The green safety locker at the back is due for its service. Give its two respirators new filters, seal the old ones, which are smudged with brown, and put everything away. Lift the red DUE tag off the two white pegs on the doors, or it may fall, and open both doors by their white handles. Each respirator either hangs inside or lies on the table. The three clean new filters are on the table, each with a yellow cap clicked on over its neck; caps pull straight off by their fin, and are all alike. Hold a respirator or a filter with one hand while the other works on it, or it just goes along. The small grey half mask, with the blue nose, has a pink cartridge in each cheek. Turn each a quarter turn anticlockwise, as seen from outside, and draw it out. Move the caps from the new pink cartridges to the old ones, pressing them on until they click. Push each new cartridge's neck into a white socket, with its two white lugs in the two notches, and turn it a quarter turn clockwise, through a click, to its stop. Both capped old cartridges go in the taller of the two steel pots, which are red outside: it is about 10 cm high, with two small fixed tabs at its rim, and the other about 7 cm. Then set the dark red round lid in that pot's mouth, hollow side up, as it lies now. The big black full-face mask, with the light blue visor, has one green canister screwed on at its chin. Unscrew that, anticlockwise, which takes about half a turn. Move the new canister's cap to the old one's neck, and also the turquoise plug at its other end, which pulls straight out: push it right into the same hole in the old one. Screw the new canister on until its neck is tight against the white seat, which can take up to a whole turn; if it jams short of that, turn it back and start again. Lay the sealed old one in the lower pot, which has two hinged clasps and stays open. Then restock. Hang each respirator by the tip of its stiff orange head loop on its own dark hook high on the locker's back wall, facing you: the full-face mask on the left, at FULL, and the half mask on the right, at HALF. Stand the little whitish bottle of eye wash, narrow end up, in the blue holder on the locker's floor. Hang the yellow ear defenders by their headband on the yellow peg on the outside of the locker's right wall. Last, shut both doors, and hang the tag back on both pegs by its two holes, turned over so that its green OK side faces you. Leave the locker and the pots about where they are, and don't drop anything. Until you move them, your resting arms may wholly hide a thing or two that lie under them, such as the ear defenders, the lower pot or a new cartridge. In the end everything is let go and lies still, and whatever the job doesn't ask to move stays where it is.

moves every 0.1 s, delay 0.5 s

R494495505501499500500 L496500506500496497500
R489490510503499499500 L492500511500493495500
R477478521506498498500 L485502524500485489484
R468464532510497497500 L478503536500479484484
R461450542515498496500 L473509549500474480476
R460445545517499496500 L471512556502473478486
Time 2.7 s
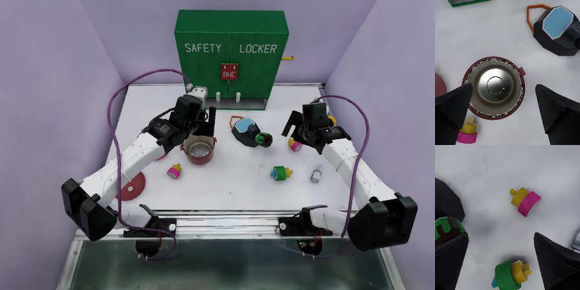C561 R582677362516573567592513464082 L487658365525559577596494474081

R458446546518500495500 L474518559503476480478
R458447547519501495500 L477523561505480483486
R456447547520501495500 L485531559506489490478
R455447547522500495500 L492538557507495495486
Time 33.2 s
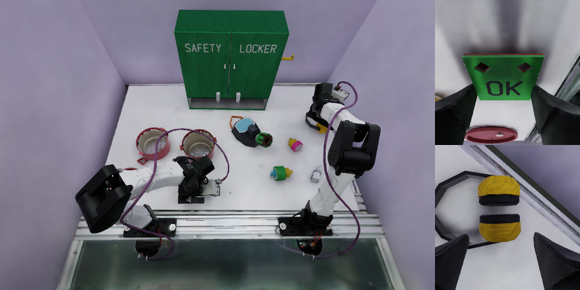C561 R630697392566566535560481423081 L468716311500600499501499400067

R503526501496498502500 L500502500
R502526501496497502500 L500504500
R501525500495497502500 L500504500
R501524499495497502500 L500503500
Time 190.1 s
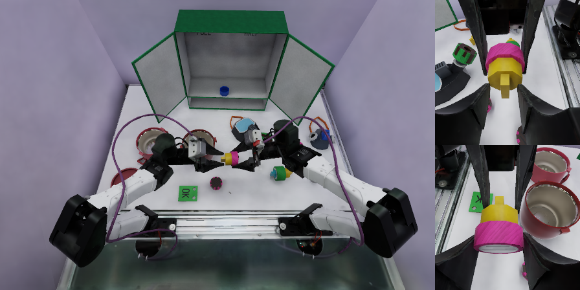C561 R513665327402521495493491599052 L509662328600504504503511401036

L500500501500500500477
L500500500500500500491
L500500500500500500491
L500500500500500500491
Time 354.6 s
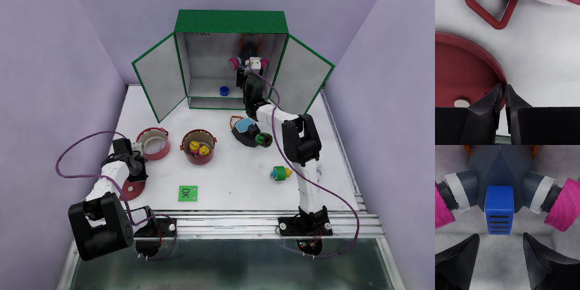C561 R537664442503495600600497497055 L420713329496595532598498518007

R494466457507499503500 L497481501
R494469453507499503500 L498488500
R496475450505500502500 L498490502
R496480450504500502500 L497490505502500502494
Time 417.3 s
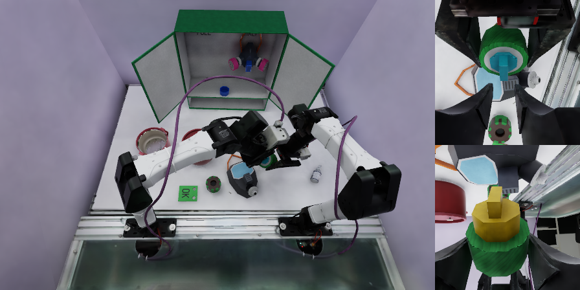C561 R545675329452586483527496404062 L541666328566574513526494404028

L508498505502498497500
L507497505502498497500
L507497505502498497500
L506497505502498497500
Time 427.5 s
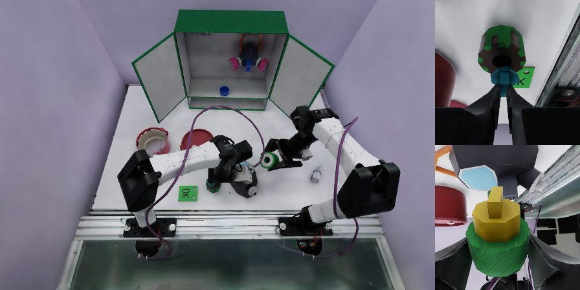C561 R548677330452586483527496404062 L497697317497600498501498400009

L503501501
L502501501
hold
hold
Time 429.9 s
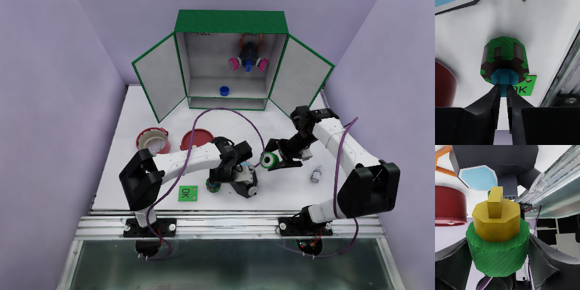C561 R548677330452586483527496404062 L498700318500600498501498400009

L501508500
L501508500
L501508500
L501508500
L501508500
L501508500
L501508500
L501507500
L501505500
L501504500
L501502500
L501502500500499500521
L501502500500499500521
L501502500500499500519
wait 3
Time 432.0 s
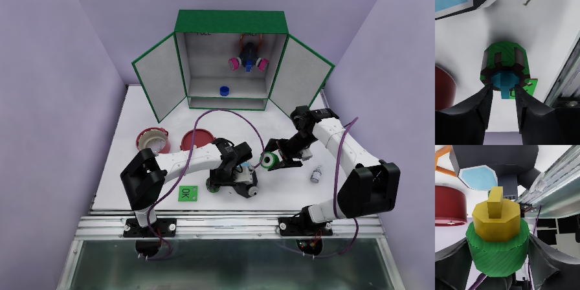C561 R548677330452586483527496404062 L498702319500600498501498400029

R494494501520480497490 L499461500
R494493503526474495490 L499452501499496497500
R494493505529472494490 L495449500496493496500
R495494507531470494490 L490453499492485492500
R495494508531470493490 L488455499489478488500
R496494510532469492490 L489457498486473484500
R495493512533469492490 L492456498484471481500
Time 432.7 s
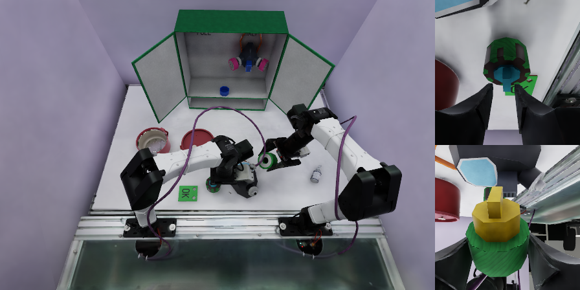C561 R546676329454588485536502407062 L499699319500600498501498400029

R494493514534469492490 L496454497483470479505
R494492515535470491490 L498452497483470478505
R493490516535470491490 L500449496483470476505
R492489518536471491490 L500446496483470475500
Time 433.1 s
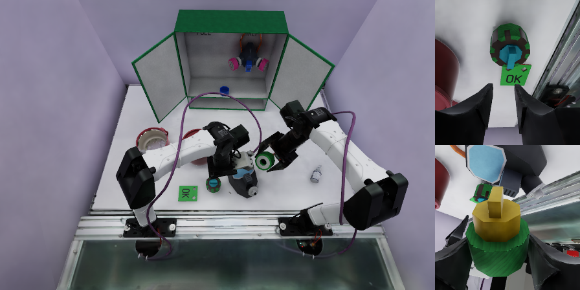C561 R542672327461592497563524426062 L498688322508599492516490402029

R492488520537472491490 L500441497483471474500
R491487521538473490490 L500437498484472473500
R490486522538473490490 L499433498484473472500
R490487522538474489490 L497431497484474471500
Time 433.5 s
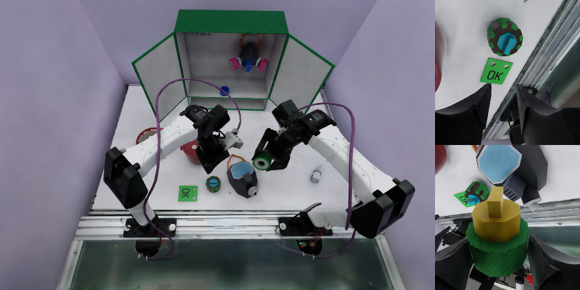C561 R540670327466593509581534452062 L495680324525595483540474412033

R490487523538475488490 L495426496484475469500
R489487523539477487490 L493423496485475468500
R489488523540478487490 L491419494485477466500
R489489524540480486490 L489415492486478465500
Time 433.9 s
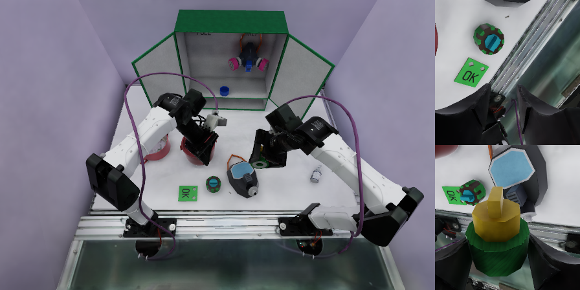C561 R536665326467590527593537493062 L492666328553583483558449437034

R488487525541481486490 L492420489489483468500
R487483525542483487490 L496427485492487471500
R485481525543484487490 L504444482496493478500
R485478525544486487490 L509458482499497484500
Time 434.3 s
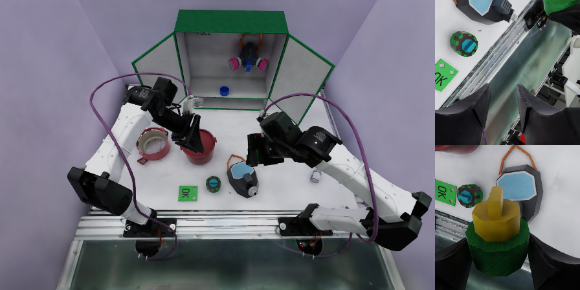C561 R533661326464582544592525529062 L488649331576564492558427464034

R484475525545488488490 L509472487501500489500
R484473524545490488490 L507482492501501492500
R484470523546493489490 L505488496501502494500
R483466521547495489490 L504490496502502496500
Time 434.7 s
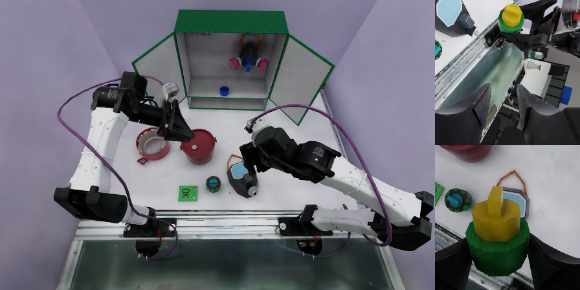C561 R529659326460570559583500556062 L484631332590543505543411484034

R483464519547498490490 L504490495503503496500
R483461518547501490490 L503490495503503496500
R484458517547504491490 L503491495503503497500
R484456515546507492490 L502493496503502498500
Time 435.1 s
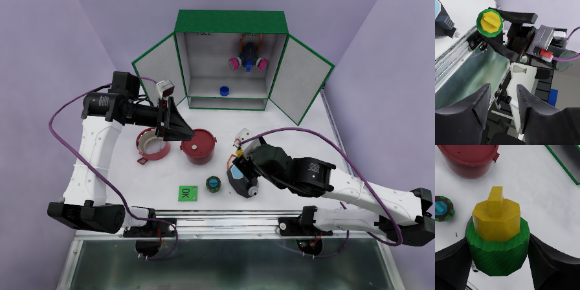C561 R525656327455553572568468566062 L485625329593535508536408487034

R483455512545511491490 L501494497503501499500
R483452509543515492490 L500495498503500499500
R483448507540519491490 L500496499
R483446505538522491490 L500497499
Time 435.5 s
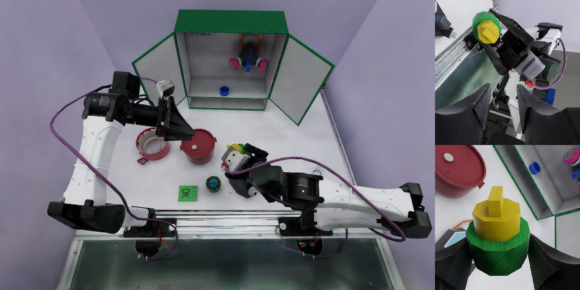C561 R519651329451529582553435554062 L486624329594533507534407488034

R487450503531523492490
R491450502525522494490
R501455501517517501490
R514466500510512505490
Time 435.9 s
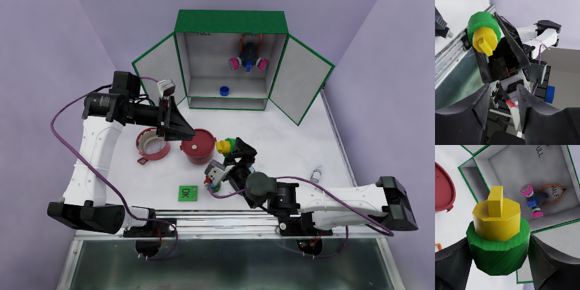C561 R510643331453503588542413525062 L487623329595532506532406486034

R519479500505508507490
R515487500503506507490
R511491500501504506490
R508493500501503506490
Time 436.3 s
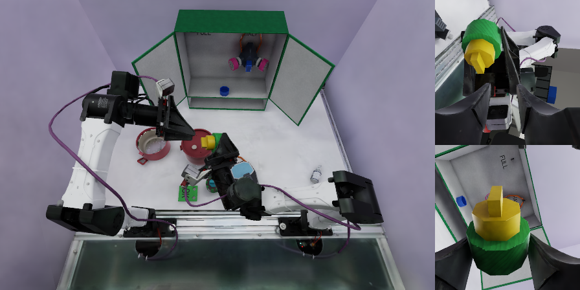C561 R501635332464484592529404495062 L487622328595531507532406484034

R505495500501502505490
R503496500501501505490
R501499500500500503490
hold
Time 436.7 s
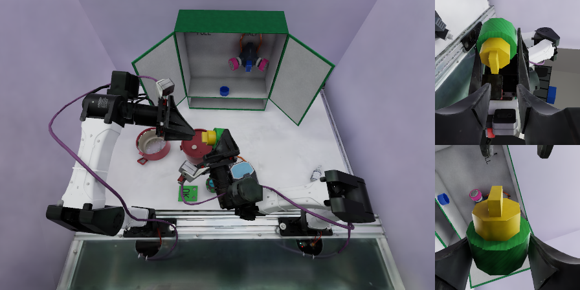C561 R503630332470478593529405487062 L487622328595531507532406485034

R498502500
R498502500
R498502500
R498502500
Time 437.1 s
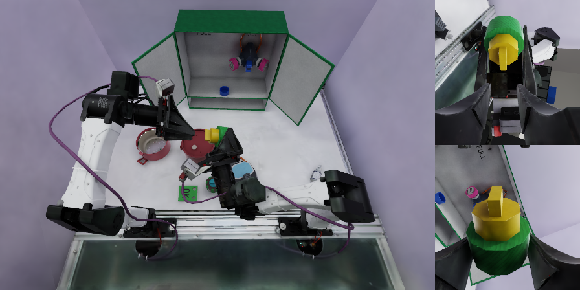C561 R505628332474476594533407486062 L487622328595531507532406485034

R498502500
R498502500
R499502500
hold
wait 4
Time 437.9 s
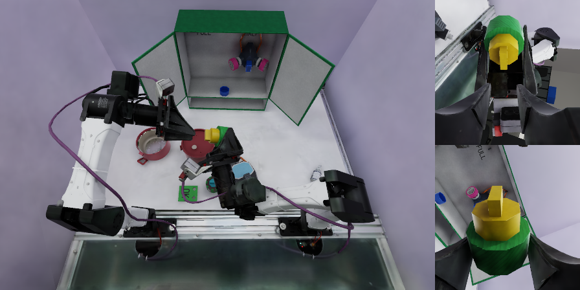C561 R505628332474476594533407486062 L487622328595531507532406485034

L501502501499501500500
L502502502
L505504503498502500500
L507504505498502499500
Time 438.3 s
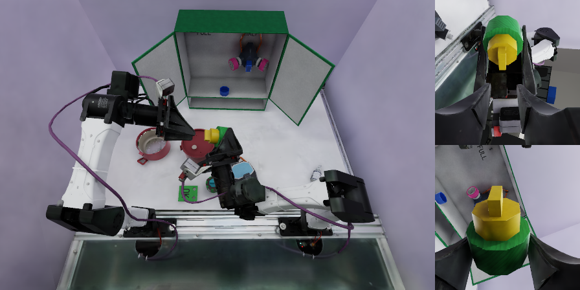C561 R505628332474477594533407486062 L487622328595531507532406485034

L510505505
L512506505
L514507504
L513505503
L510501502
L508499501
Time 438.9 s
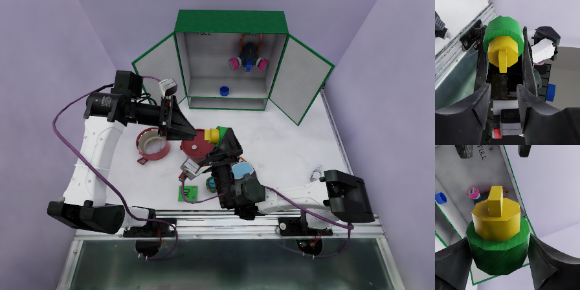C561 R505628332474477594533407486062 L488622329595531505531406485034

L507500502
L507502502
L506502502
L506502501
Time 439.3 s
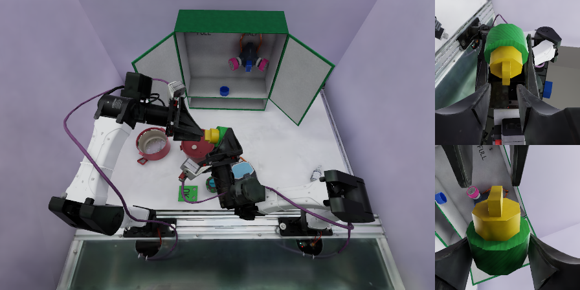C561 R505628332474477594533407486062 L493625329595530502530406487034

L503500501
hold
hold
hold
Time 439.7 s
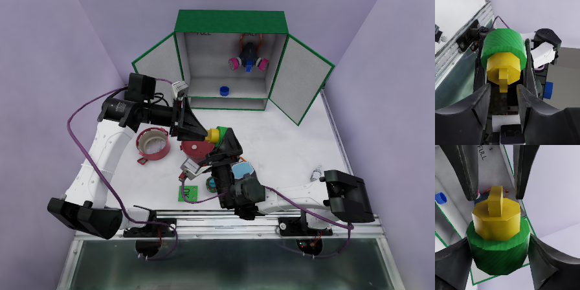C561 R505628332474477594533407486062 L495625330595530502530406487034

hold
hold
hold
hold
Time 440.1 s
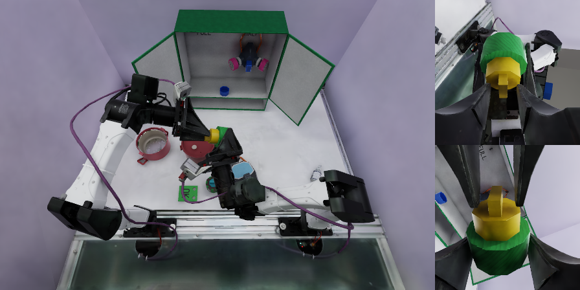C561 R505628332474477594533407486062 L497626330595530502530406487034

hold
hold
hold
hold
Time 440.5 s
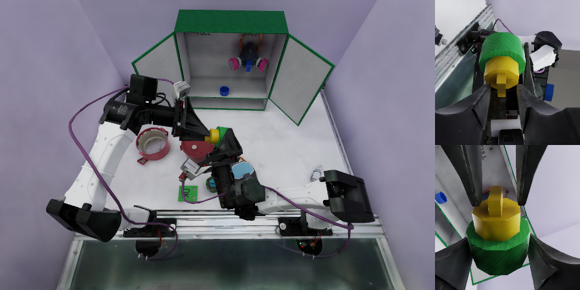C561 R505629332474477594533407486062 L497625330595530504530406486034

L500502501
L499503502500501499500
L499503501
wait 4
L500499500502501499465
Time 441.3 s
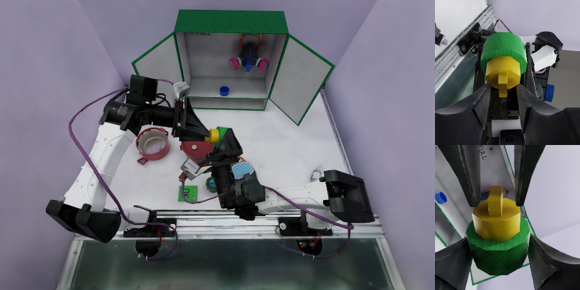C561 R505629332474477594533407486062 L497626330595531504531406486034

L500499500501501499465
L500499500501501499477
L500499500500501500492
L500499500500500500491
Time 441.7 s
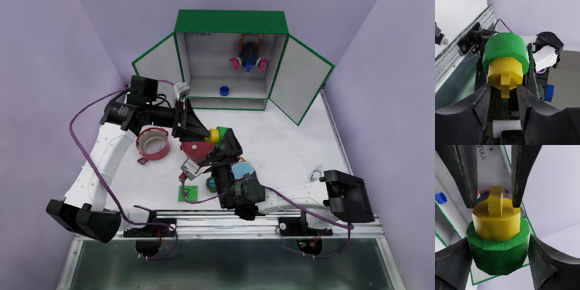C561 R505629332473477594533407486062 L497627330595531504531406487034

L500499500500500500491
hold
hold
hold
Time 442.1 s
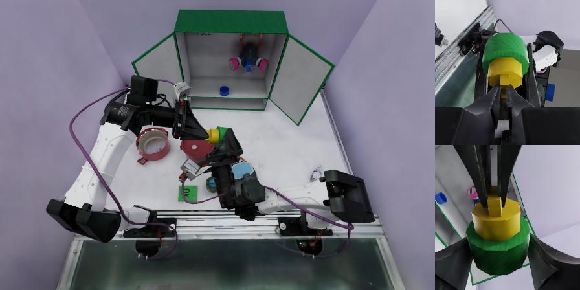C561 R505629332473477594533407486062 L497626330595530504530406485009

hold
R500499500500500500521
R500499500500500500521
R500499500500500500520
hold
R498502501
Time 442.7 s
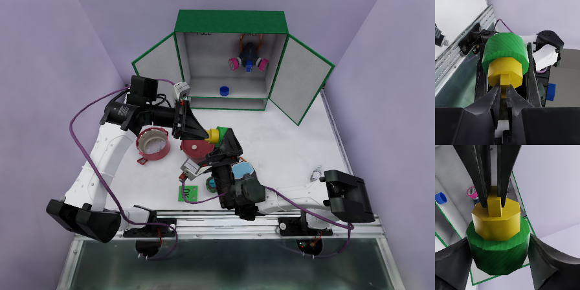C561 R505629332473477594533407486062 L497626330595530504530406485009

R498503501
R498503501
R498503501501498498500
R499503502502495498500
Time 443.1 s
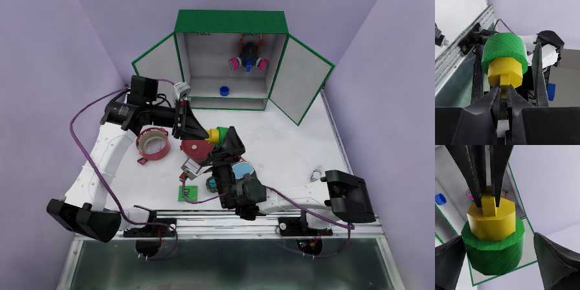C561 R505628332473476593534407486081 L497627330595530504530406485009

R498502502505487496500
R499502502507480495500
R499500502509474496500
R497499502510470496500
R492502500511467495500
R488505498511465493500
R487505496511464493500
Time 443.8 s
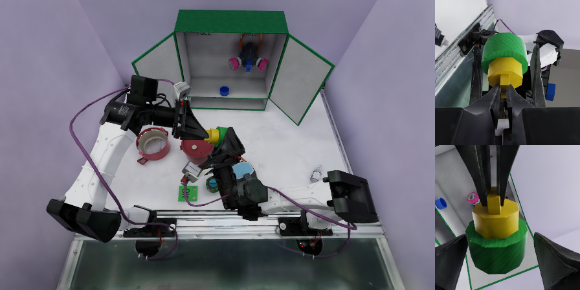C561 R504628331466474590532407486081 L497626330595530504530406485009

R487505494511464493500
R487506491511463493500
R487506490511462493500
R489507488511462493500
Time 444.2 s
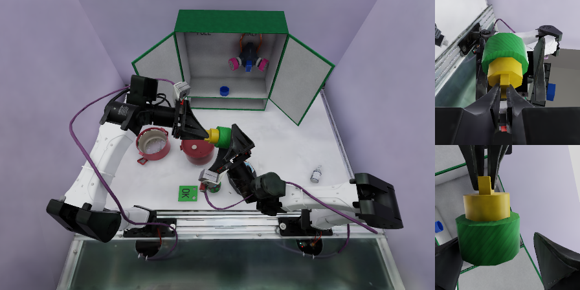C561 R507626332443467575533407484081 L497626330595530504530406485009

R490507487511462493500
R492507485510463494500
R492507485510465494500
R494503486508471496500
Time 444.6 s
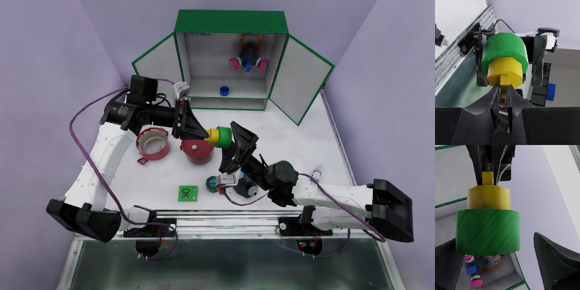C561 R506626333421463550533407482081 L497626330595530504530406485009

R497495487507477498500
R499489490505485501500
R501490495503492502500
R501491502501497502500
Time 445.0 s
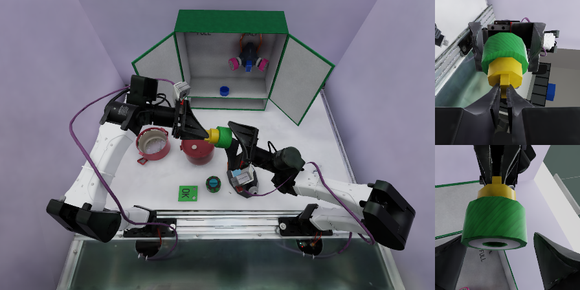C561 R504628333407466517531406483081 L497626330595530504530406485009

R502493507
R502493510499503502500
R502494512499504503500
R501495511499504502500
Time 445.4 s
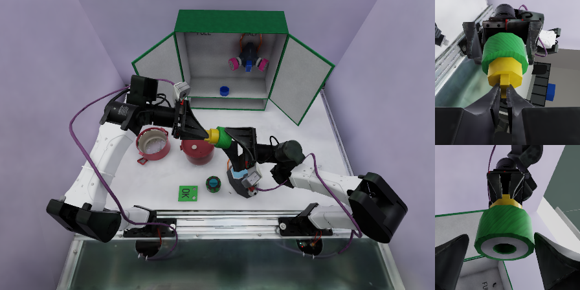C561 R503630329405470494530406485081 L497626330595530504530406485009

R501497510499504502500
R501497507499503502500
R501497505499503501500
R501499504
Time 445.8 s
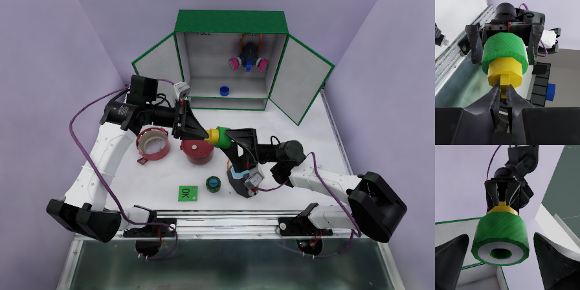C561 R503629326405470488531406485081 L497626330595530504530406485009

R501499502
hold
hold
hold
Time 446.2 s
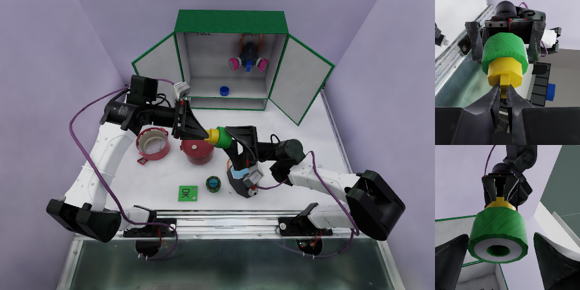C561 R503628328406469490532407485081 L497626330595530504530406485009

hold
R498499498502501500500
R495499497504503501500
R494499496505503501500
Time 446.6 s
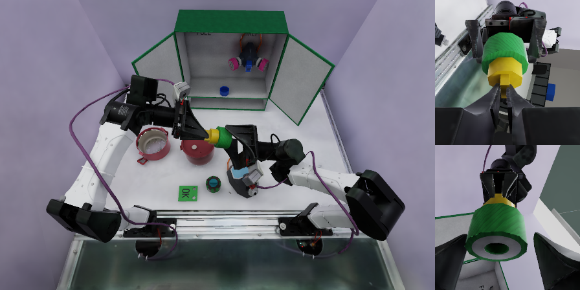C561 R503628329406468492533407485081 L497626330595530504530406485009

R494500497505502501500
R495500496503501500500
R496501496
R496501496
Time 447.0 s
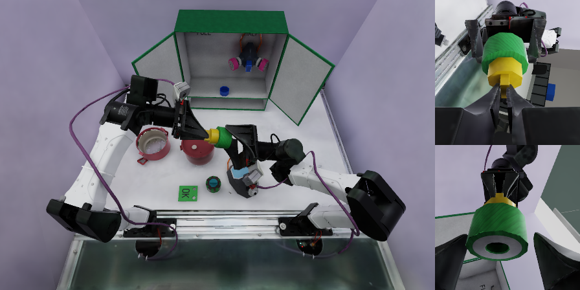C561 R503628329405469493532407485081 L497626330595530504530406485009

R496500495
R497499495
R499499497
hold
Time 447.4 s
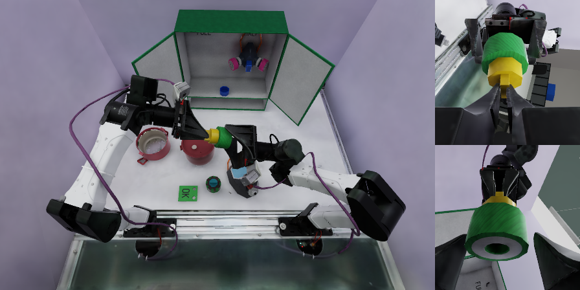C561 R503628330405468495532407481081 L497626330595530504530406485009

hold
hold
R500499499501499500460
R500499499501499500460
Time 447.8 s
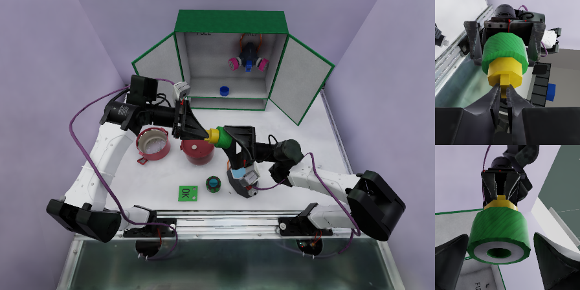C561 R502628329405468495532407481081 L497626330595530504530406485009

R500500499500499500460
R500500499500499500460
R500500499500499500460
R500500499500499500460
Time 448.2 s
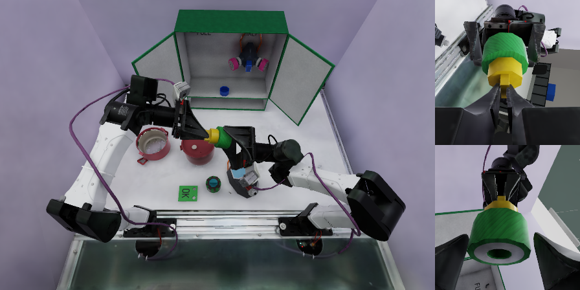C561 R502628329405469495532407480076 L497626330595530504530406485009

hold
hold
hold
hold
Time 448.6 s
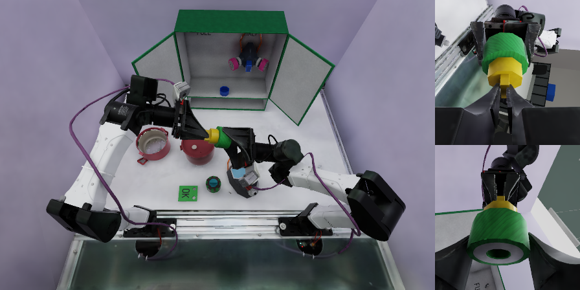C561 R502628329405468495532407480062 L497626330595530504530406485009

R502500500 L498500499
R504500501500500501490 L496499499
R506501501 L493498499
R507502500 L490497499
R507503501 L489497500
R509504502 L488497501
R510505501 L489499500
R509507500 L490501499
R509508500 L492502498
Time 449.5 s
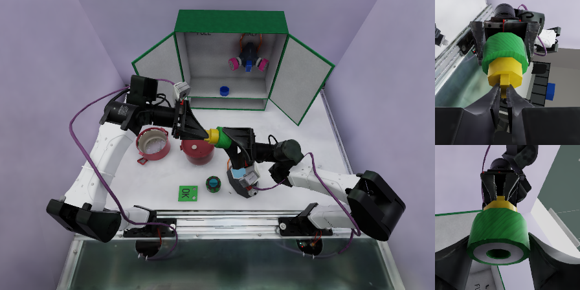C561 R502628329405468494532407481062 L496626330595530503530406485009

R509509500 L494502498497501501491
R508508500 L496503499497501501491
R507507500 L497503499497501501491
R506507500 L498503500497501501491
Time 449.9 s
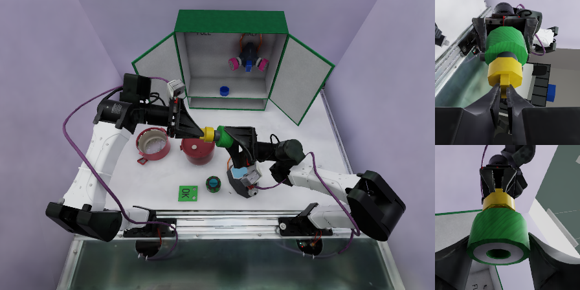C561 R503627329406467493533408480062 L493624330596529505529406483009

R506507500 L499503500497501501491
R505507500 L499502500
R504506500 L499502500
R503502500 L499502500
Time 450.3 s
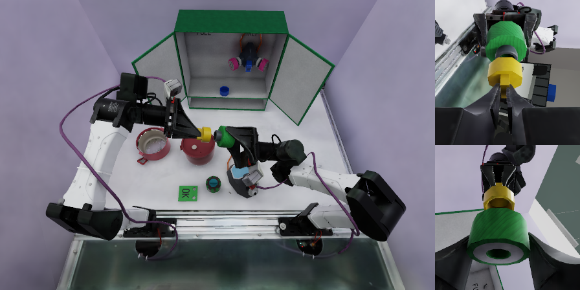C561 R504628329406468493533408480062 L491624330596529505529406483009

R502500501 L499502500
R501499502
hold
hold
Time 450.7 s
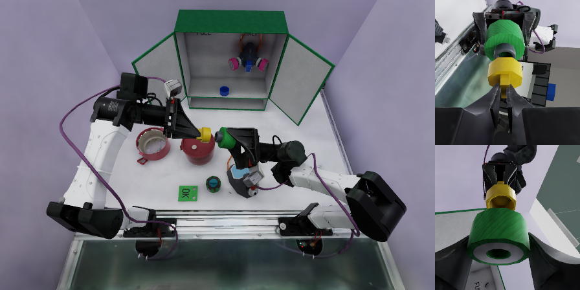C561 R505629329406468493533408480062 L491624330596529505529406484009

hold
hold
hold
R502504501497503498490
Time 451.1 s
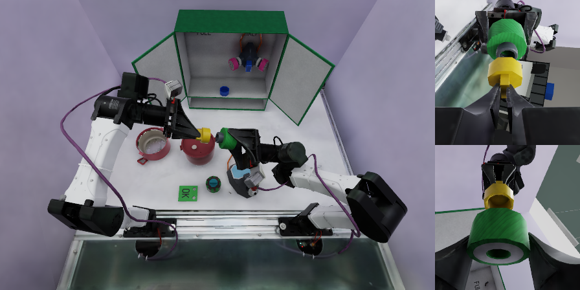C561 R505629329406468493533408480062 L491625330595530504530406486009

R505508501493505496490
R511517503486510493490
R516525506480514490490
R519536510474518486490
R520545513469521484490
R519554515465522481490
